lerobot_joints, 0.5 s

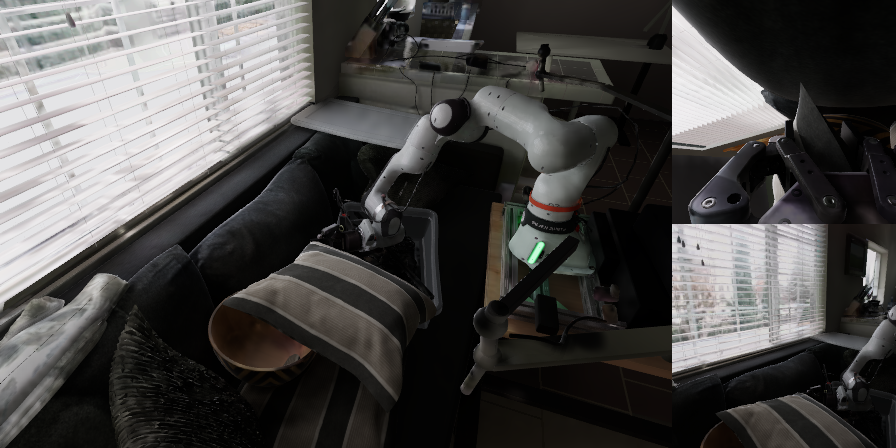R joints -36 84 25 -91 99 108 111, 656 105 223, 69 72 13, -18 34 -92, 47. Camera 219 1042 1080, 29 -75 -59, -93 -36 0
{"j1.pos": -36.4, "j2.pos": 83.8, "j3.pos": 25.2, "j4.pos": -91.1, "j5.pos": 99.0, "j6.pos": 107.5, "j7.pos": 111.4, "grip.pos": 54}

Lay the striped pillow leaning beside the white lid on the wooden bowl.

{"j1.pos": -36.5, "j2.pos": 84.1, "j3.pos": 25.2, "j4.pos": -90.8, "j5.pos": 98.8, "j6.pos": 107.3, "j7.pos": 111.8, "grip.pos": 99}
